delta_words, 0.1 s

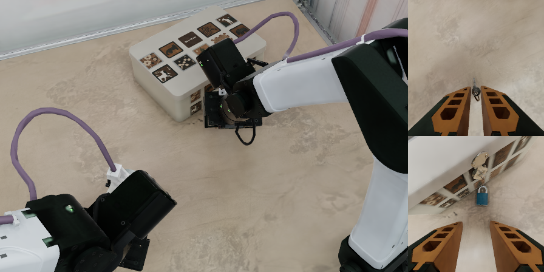R 34 660 552, -12 82 56, 99 8 10, 41. L -139 626 285, -7 86 51, 97 18 -17, 13. Camera 697, -1 80 60, 100 1 0

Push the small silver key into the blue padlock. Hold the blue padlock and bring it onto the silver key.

R right 10 down 1 away 16 tipaway 8 cw 6 tipright 5 open 1 L up 1 tipaway 0 close 7
